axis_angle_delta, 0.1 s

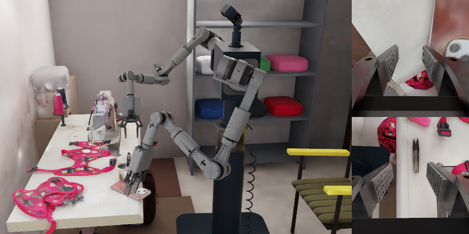R 497 -87 98, -3 49 -87, 100 6 0, 50. L 469 374 53, 34 6 -94, -54 -81 -25, 36. Base. Camera 334 1683 846, -3 -94 -34, -100 4 0

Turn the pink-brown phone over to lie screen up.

right position: 0.0 0.0 0.0; rotation: 0.32 0.45 0.83 0.1; gripper: 5.0
left position: -0.5 0.0 0.1; rotation: 0.90 -0.38 -0.22 8.4; gripper: 3.8
